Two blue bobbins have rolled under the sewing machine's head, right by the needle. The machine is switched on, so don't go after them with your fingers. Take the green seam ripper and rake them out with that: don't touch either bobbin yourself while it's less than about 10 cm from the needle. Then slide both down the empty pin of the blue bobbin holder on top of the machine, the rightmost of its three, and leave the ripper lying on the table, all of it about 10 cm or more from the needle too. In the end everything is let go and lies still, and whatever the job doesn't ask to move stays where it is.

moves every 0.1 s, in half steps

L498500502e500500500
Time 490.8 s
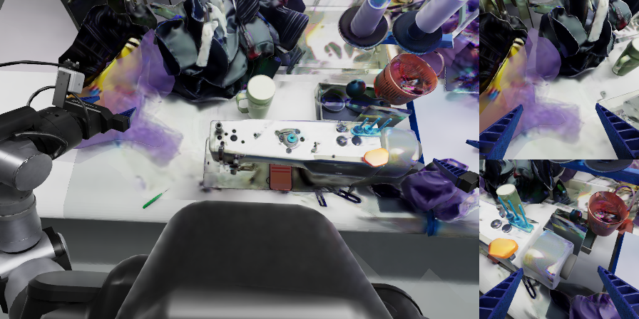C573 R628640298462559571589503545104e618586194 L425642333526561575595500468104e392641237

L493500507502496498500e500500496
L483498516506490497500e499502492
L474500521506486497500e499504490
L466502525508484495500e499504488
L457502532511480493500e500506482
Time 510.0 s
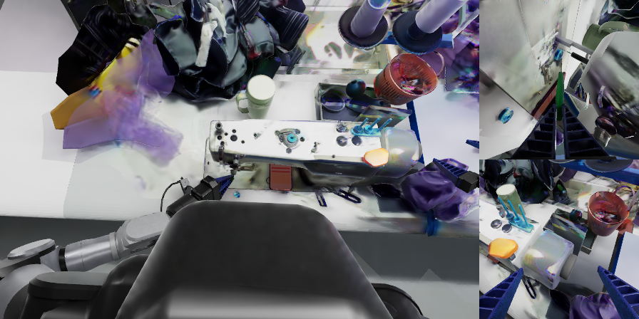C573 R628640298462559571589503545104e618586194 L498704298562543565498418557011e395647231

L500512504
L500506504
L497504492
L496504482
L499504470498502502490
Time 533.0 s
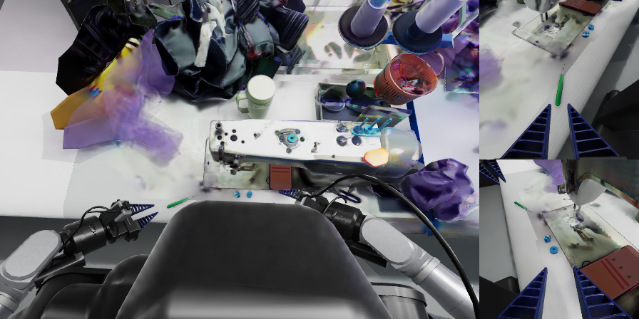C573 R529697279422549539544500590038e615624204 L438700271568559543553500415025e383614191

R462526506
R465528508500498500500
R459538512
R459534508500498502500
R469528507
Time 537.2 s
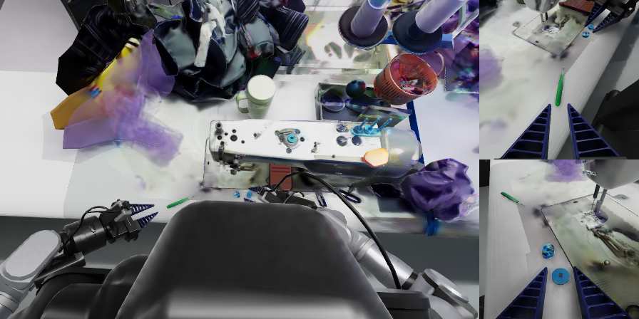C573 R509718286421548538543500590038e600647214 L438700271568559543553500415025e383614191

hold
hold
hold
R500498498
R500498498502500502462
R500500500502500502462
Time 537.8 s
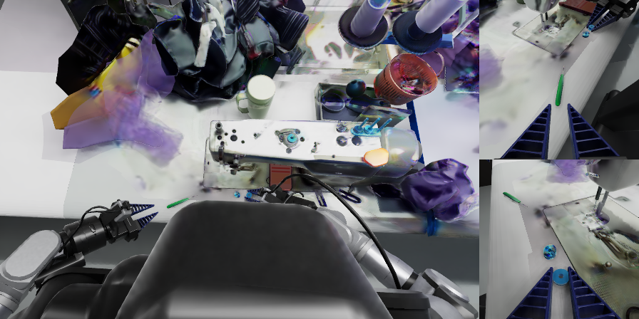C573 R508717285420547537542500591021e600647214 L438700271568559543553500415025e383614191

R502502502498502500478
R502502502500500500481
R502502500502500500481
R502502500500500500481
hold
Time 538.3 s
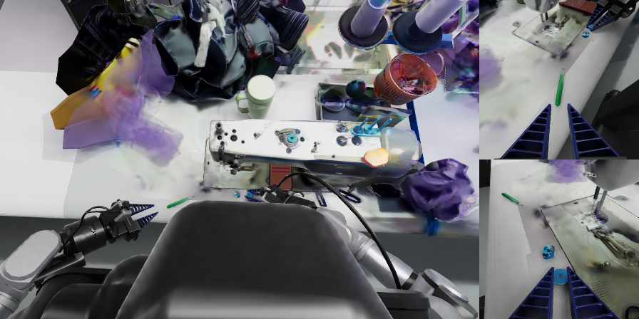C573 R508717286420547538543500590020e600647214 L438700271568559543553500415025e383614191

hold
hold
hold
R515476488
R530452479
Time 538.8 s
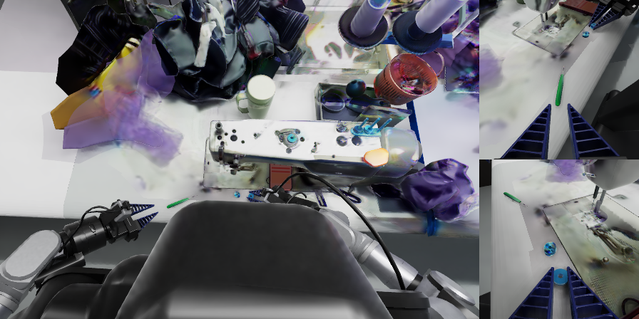C573 R511715284421548537543501590020e603643213 L438700271568559543553500415025e383614191

R542422480
R551408483
R555402489502502500490
R558404492
R558404496
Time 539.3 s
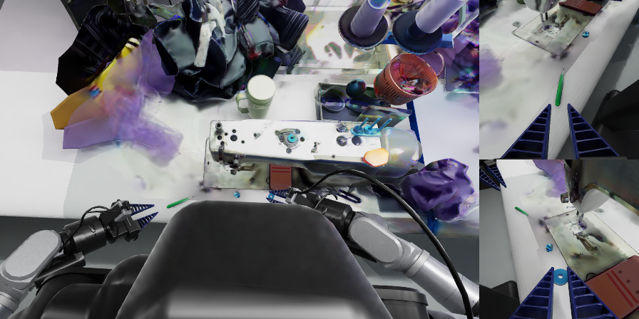C573 R526692280421548538544500590019e616623206 L438700271568559543553500415025e383614191

R560406496502502500490
R560408496
R560408494
R562408498500502500490
R562410498
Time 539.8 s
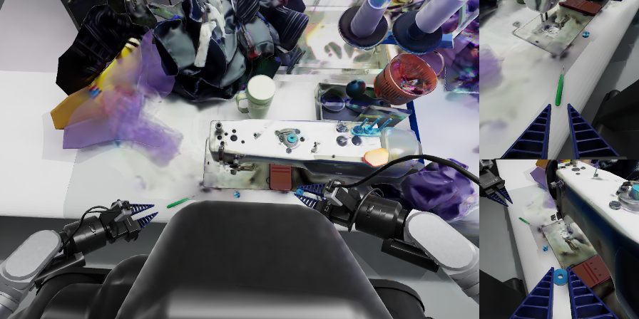C573 R543669279422548539546501589019e619603196 L438700271568559543553500415025e383614191

R564410498502502498490
R566410501
R572414513
R577420523504504500490
R569438531
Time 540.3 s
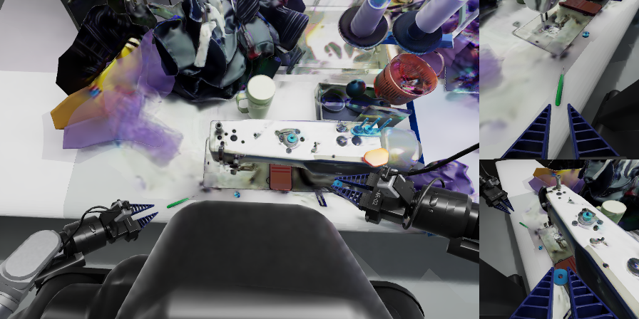C573 R559649280423549541547501588019e616597188 L438700271568559543553500415025e383614191

R557456533
R552460535
R530474523
R531480529502498500490
R540480538
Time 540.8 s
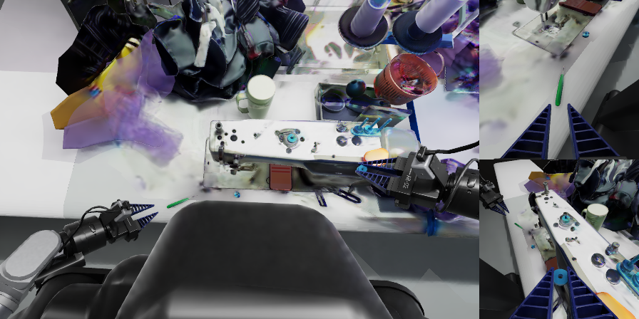C573 R573641289423549541547500588019e619594195 L438700271568559543553500415025e383614191

R551480547
R531488529
R529492531500498500490
R536492543
R547490554
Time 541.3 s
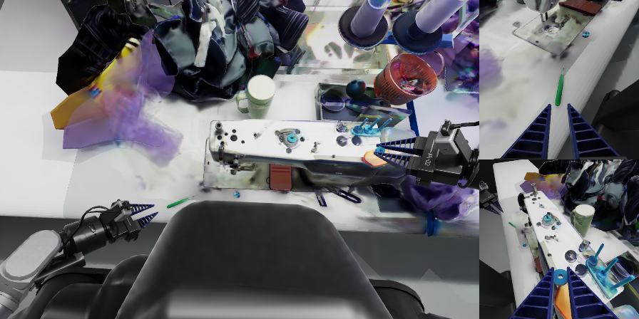C573 R583638299422549540546500589019e621588209 L438700271568559543553500415025e383614191

R531496533
R531498533500498500490
R534494541
R542498542
R543508528e461444598
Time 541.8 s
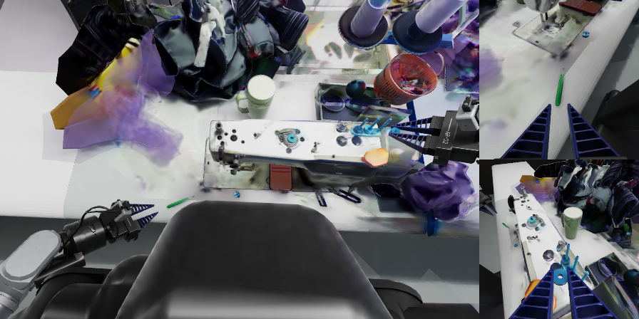C573 R592635309422548540545499589019e616572228 L438700271568559543553500415025e383614191

R522514516e482488560
R516508515498498498490
R514498517
R514500519
R512500515
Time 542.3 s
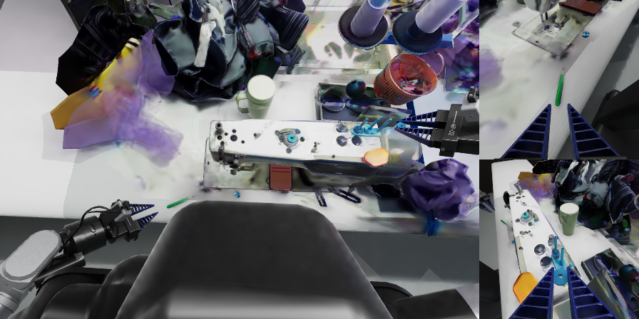C573 R596637313422549538544501590019e613571240 L438700271568559543553500415025e383614191

R507498511
R505498510
R505498510
R505498510e503514506
R505498510e504514504
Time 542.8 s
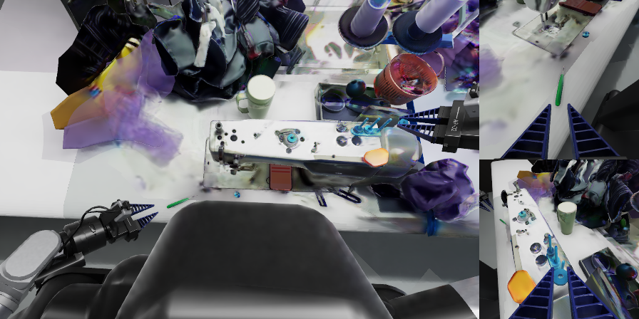C573 R598637315422550538544501590019e612573243 L438700271568559543553500415025e383614191

R503494510
R501498506
R496498504
R496498502
R496496502
R496496502
R496498502
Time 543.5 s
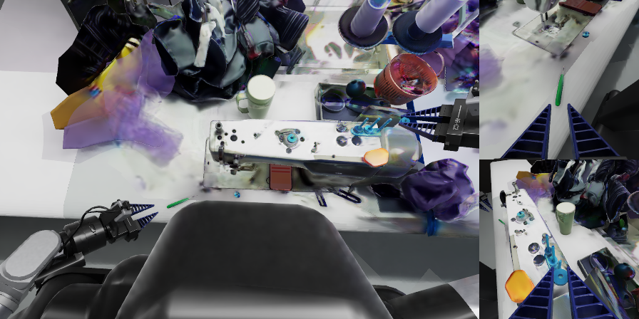C573 R599637316422550538544501590019e612574243 L438700271568559543553500415025e383614191

hold
hold
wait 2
R492500503
R484500506
R482500506
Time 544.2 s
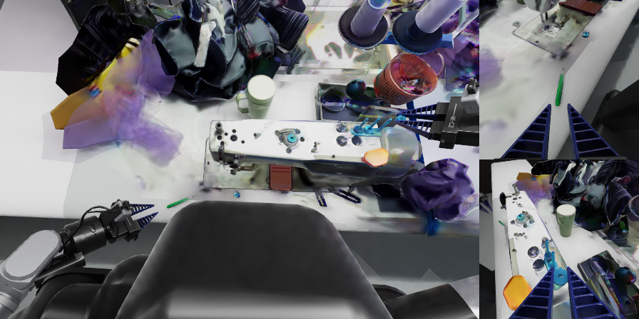C573 R596636317422549538544500590019e612573243 L438700271568559543553500415025e383614191

R486502505
R486502505
R484502504
R490500501
R500508500
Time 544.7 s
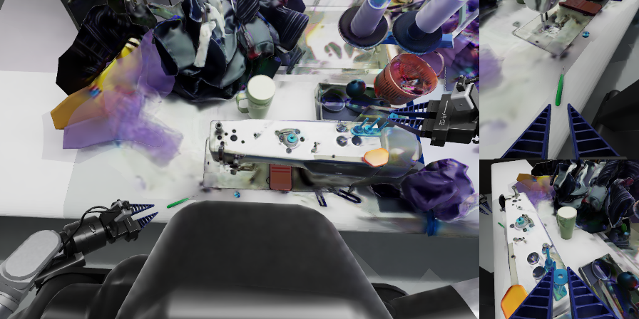C573 R593637318421549538544500590019e612572243 L438700271568559543553500415025e383614191

R504518500
R504522500e506516499
R502520500e506516499
R502516500
R502518500
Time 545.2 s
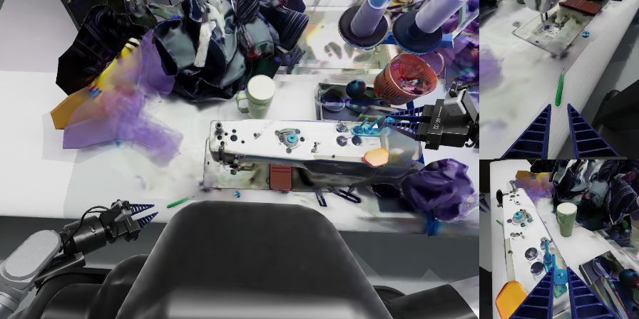C573 R593641318422549538544500590019e613574243 L438700271568559543553500415025e383614191

R502520500
R502522500
R502520500
R502514500
R502516502
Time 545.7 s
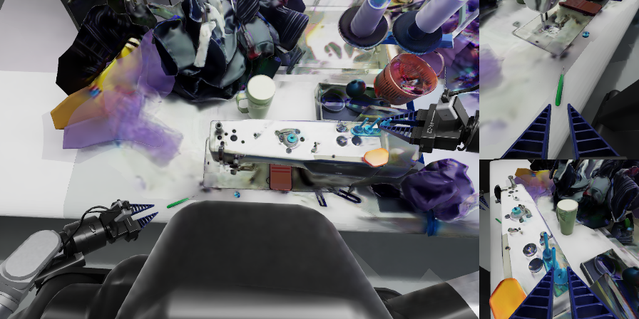C573 R593646318421549538544500590019e613576245 L438700271568559543553500415025e383614191

R502518502
R502520500
R502520500
R504520500
R504516502e504516500
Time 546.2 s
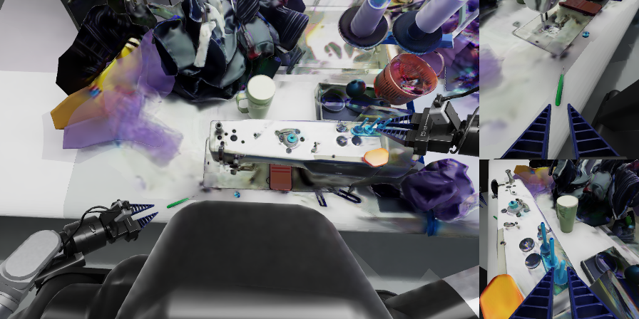C573 R593651318422549538544500590019e612579246 L438700271568559543553500415025e383614191

R502514500e506514497
R502510502
R502510500
R502510500
R502510500
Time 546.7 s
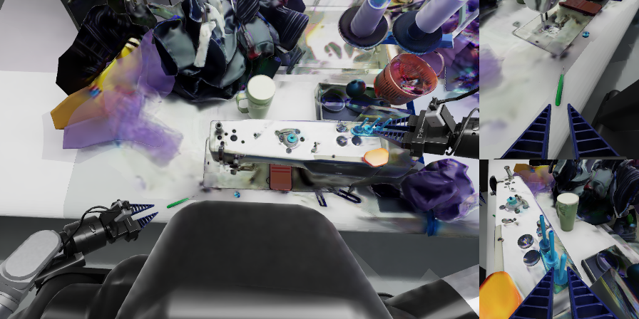C573 R593654318421549538544500590019e613581247 L438700271568559543553500415025e383614191

R502508502
R504504502
hold
hold
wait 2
R500500500500500500514
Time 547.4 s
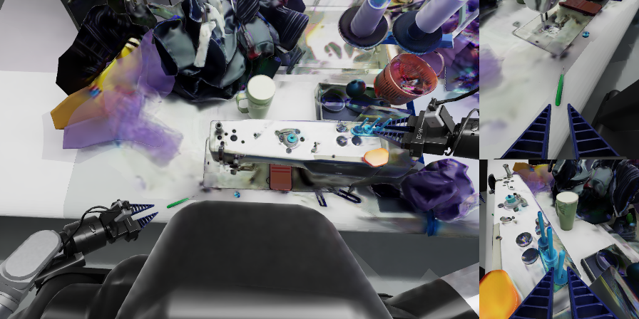C573 R593654318422549538544500590020e613581247 L438700271568559543553500415025e383614191

R500500500500500500510
R500500500500500500507
hold
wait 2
R515478490
R532456481
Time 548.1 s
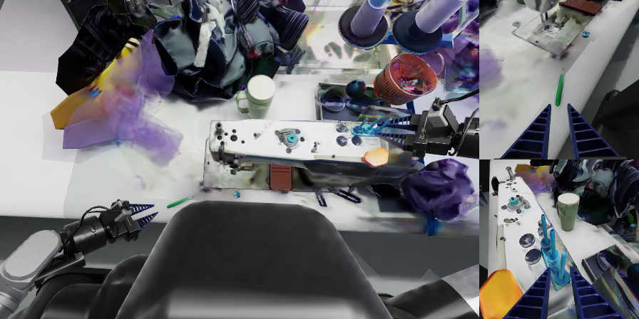C573 R593653317421549538543501590029e613581247 L438700271568559543553500415025e383614191

R516458462
R487472447
R468474445
R463478447
R456484446
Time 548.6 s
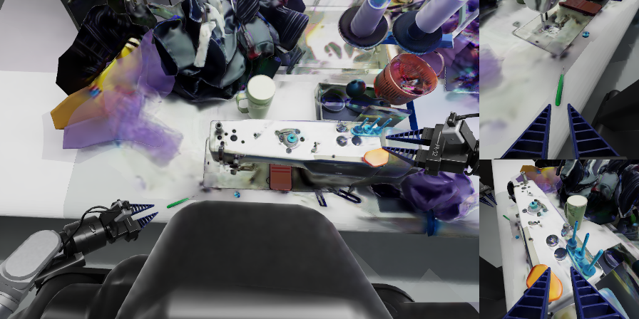C573 R592645303422550538545501590029e618576224 L438700271568559543553500415025e383614191

R452484444
R449482449
R449486451
R451490447
R449500449502500502506
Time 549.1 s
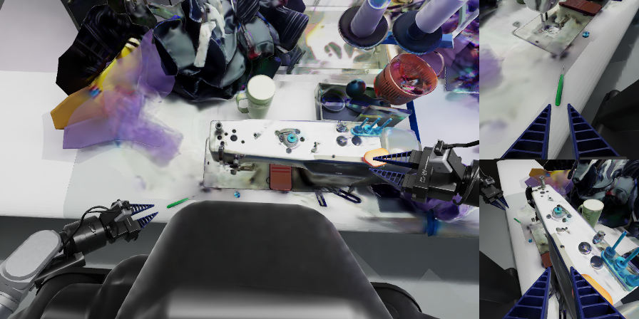C573 R579643289422549539544500590030e620584201 L438700271568559543553500415025e383614191

R443508455502498500506
R441514456
R442522463
R441532472500496502500
R441536476
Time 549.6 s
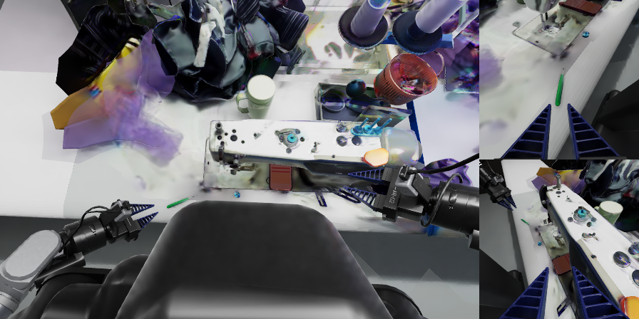C573 R566648281421549538543499590034e617586192 L438700271568559543553500415025e383614191

R444544483498496500500
R443548490498494500500
R443548492498492500500
R445548495498494502500
R448550499500494502500
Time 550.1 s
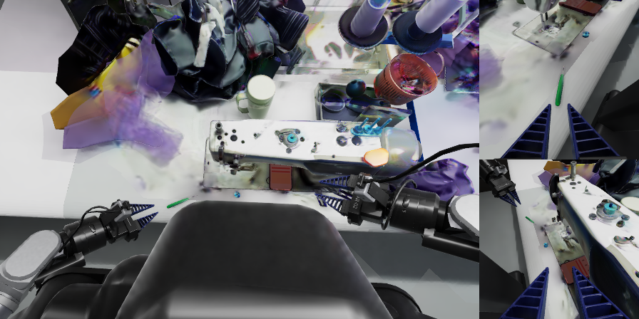C573 R551661279419549534538499592034e620587201 L438700271568559543553500415025e383614191

R448552499
R448552499498496500500
R447550497498494500500
R450552499498494500500
R444552500500492500500
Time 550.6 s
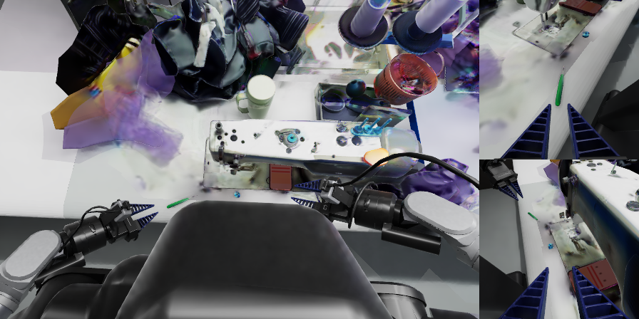C573 R540673279418549530534500594034e622591214 L438700271568559543553500415025e383614191

R444548503500494502500
R446548503500494502500
R448550503
R448548503500494500500
R448548501500494500500
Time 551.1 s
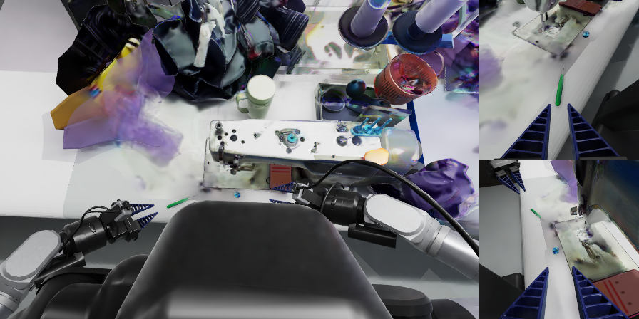C573 R525688280417549525529500596034e620610223 L438700271568559543553500415025e383614191

R448550505
R448550505500496502500
R448550505500494500500
R470530503
R470530505e482534518
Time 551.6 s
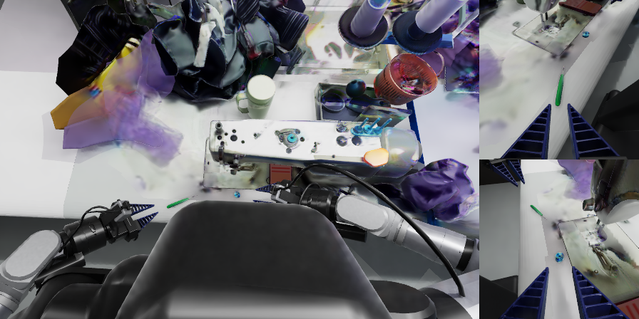C573 R514699281416549523526500597034e615622232 L438700271568559543553500415025e383614191

R463540510e474544521
R461538508
R469530507
R482518502
R484514502
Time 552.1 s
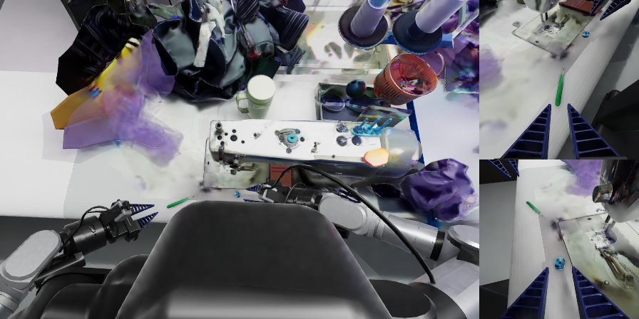C573 R507706283416549523526500596034e610630236 L438700271568559543553500415025e383614191

R482516504
R482516504
R486514503
R488510501
R490508501
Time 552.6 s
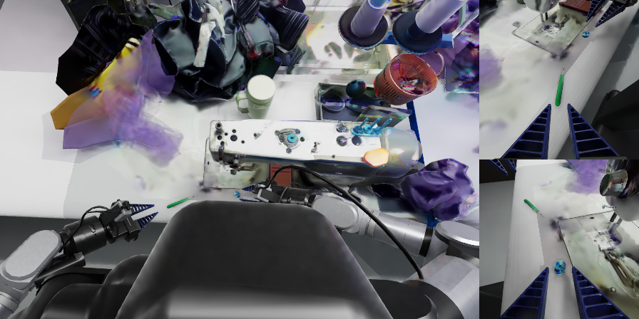C573 R504710284416549523526500596034e607633238 L438700271568559543553500415025e383614191

R490506501
R490506501
R490506501
R492506501
R494504501
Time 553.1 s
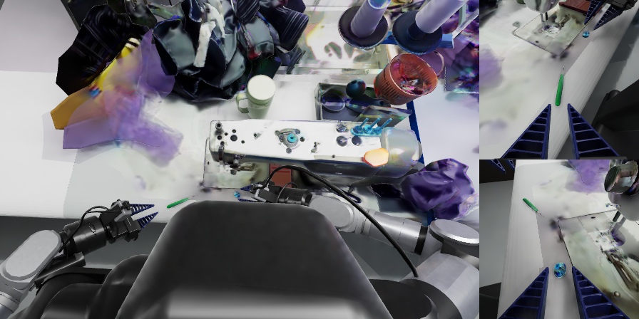C573 R502711284416549523526500596034e606634239 L438700271568559543553500415025e383614191

R496502500
hold
hold
R496498498
R496498498
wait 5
R494510501
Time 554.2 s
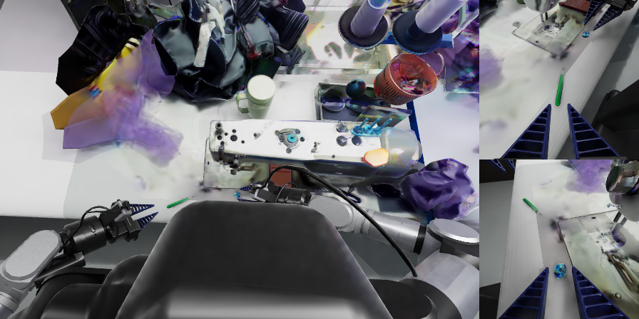C573 R501712284416549523526499597034e605634239 L438700271568559543553500415025e383614191

R488516501
R492518501
R494516501
R496514500
R500510500
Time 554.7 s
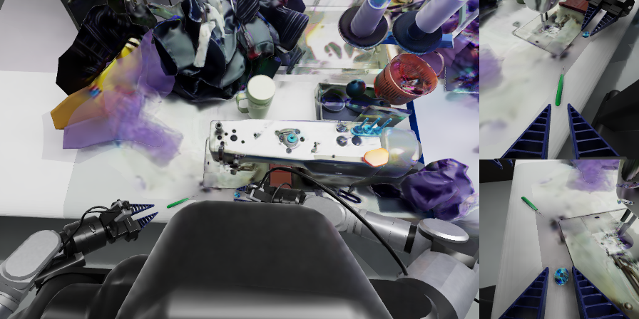C573 R499715284416549523526499597034e603637239 L438700271568559543553500415025e383614191

R502510500
R500510502
R500510502
R502510502
R502510502
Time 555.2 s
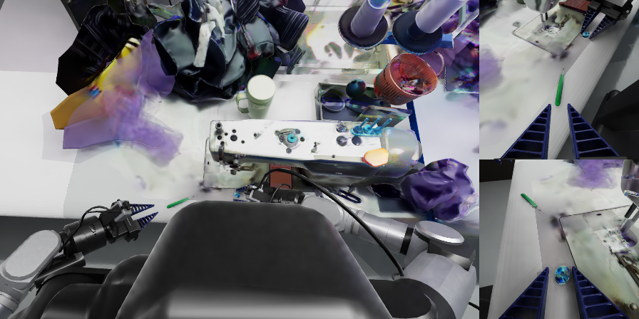C573 R498717284416549523526499597034e602639238 L438700271568559543553500415025e383614191

R502506500498500500466
R502502502498500500466
R504500502500500500480
R502500502500500500481
R502502502500502500481
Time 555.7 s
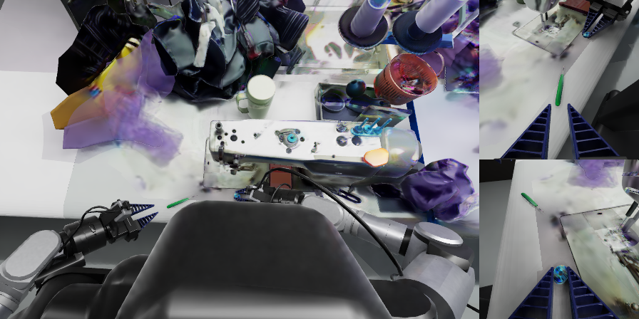C573 R499717284416549522525500597020e602640238 L438700271568559543553500415025e383614191

hold
hold
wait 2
R517478492500504500490
R535456487500508500490
R551434483500508500490
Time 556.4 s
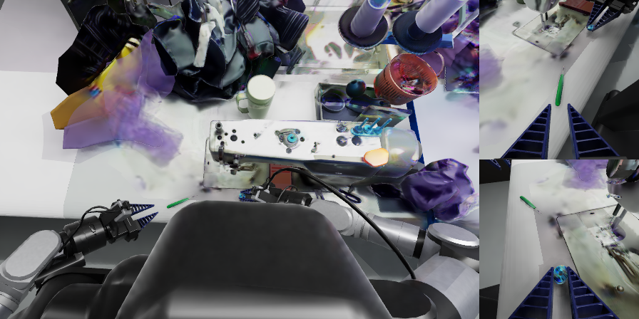C573 R503713284417549526530500596020e606635237 L438700271568559543553500415025e383614191

R559420482500510500490
R563416486502508500490
R561416488500506502490e544432435
R564416494500508502490
R566416496502508500490
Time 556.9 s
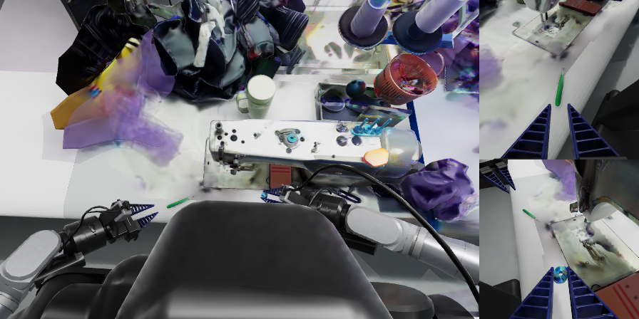C573 R522690280419549533538500593020e619613223 L438700271568559543553500415025e383614191

R566416496502506500490
R566418496500506500490
R568418495500508500490
R566418496500506500490
R568418493500506498490
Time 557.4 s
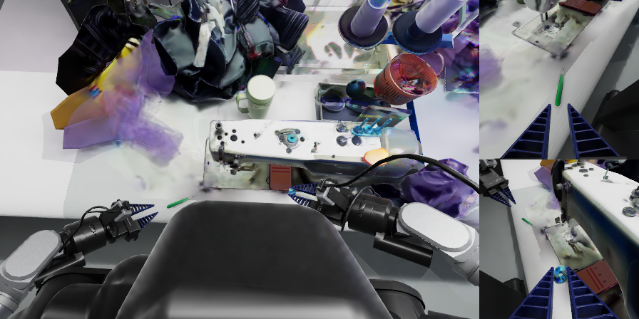C573 R538670279421548538543501590020e621593207 L438700271568559543553500415025e383614191

R574414495502506498490e479446410
R582406496502508498490e472466398
R593406501502510496490e468476405
R594418515502508496490e476486438
R587430526502508498490
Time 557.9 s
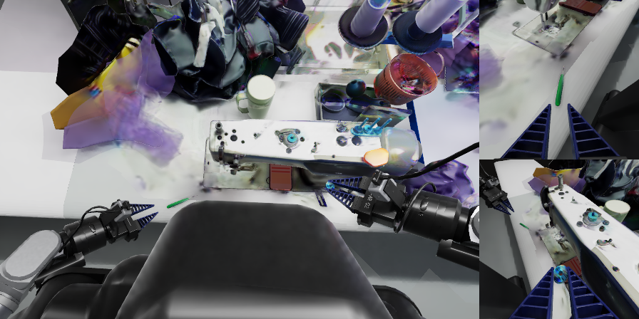C573 R558649280423549542549501587020e616586190 L438700271568559543553500415025e383614191

R574448533502506498490
R562464534502504498490
R556468535
R554474541502504500490
R555480549
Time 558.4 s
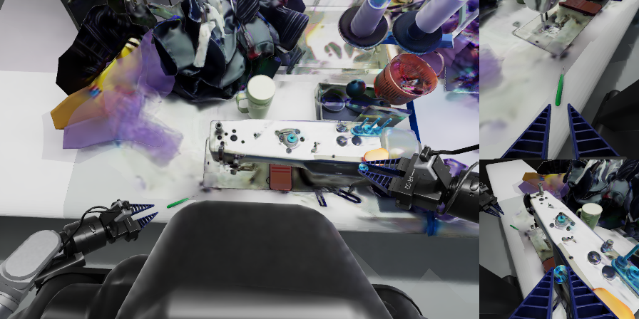C573 R574640289425549545552500585020e618585194 L438700271568559543553500415025e383614191

R553484547
R553488549
R551492551500504500490
R549496551
R549496549
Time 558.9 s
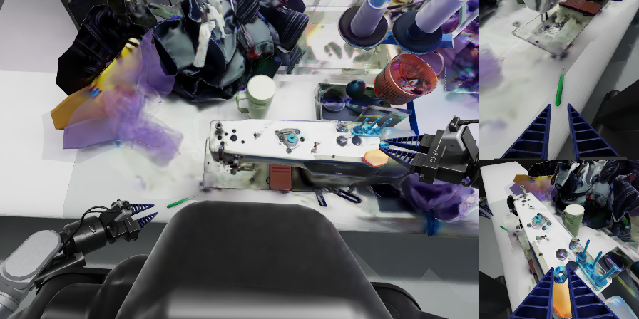C573 R587637302426548547553500585020e620582208 L438700271568559543553500415025e383614191

R547496548
R540498540
R533500531
R520502518
R517504512
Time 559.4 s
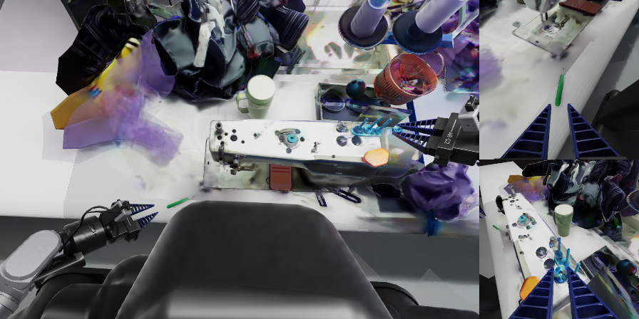C573 R595636310426548547553499585020e619577221 L438700271568559543553500415025e383614191

R516502515
R516502515498502498490
R513504511
R511502509
R509502507
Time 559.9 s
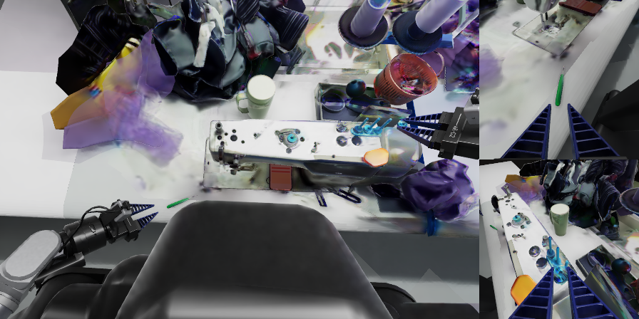C573 R598636313426548547554500584020e618575227 L438700271568559543553500415025e383614191

R507502505
R507502505
R507502507
R507502505
R504502502
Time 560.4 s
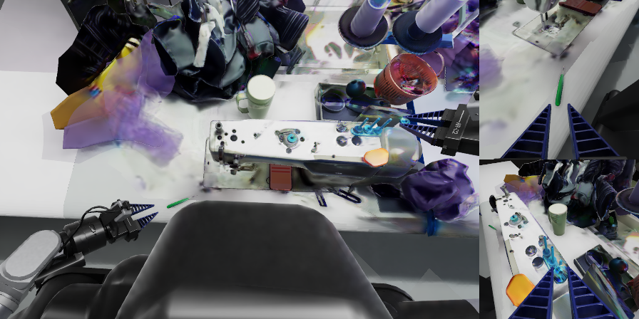C573 R599636315426549547554500584020e617574230 L438700271568559543553500415025e383614191

hold
hold
hold
R492502505
R485502508
R481502510
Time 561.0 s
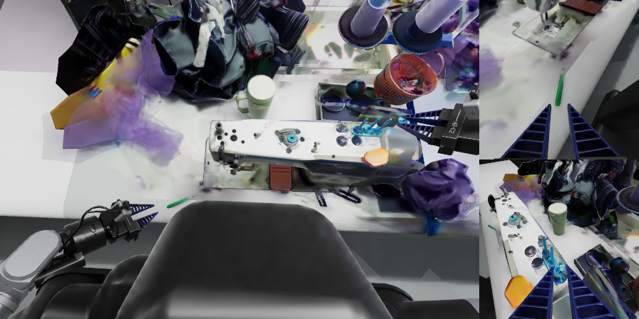C573 R598637315427549547554500584020e617574230 L438700271568559543553500415025e383614191

R481498510
R481498512
R479496512
R483496510
R490504505
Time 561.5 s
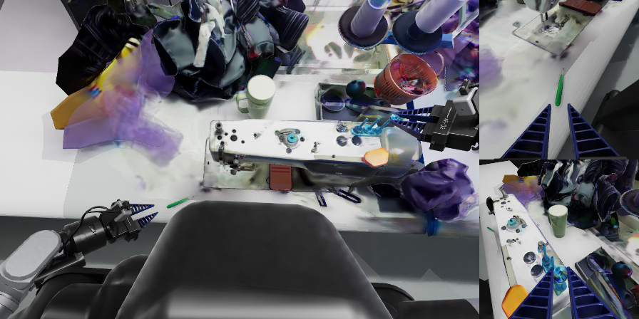C573 R595637317427549547554500584020e617574230 L438700271568559543553500415025e383614191

R496514502
R498520500
R500520500
R500522500
R500522500
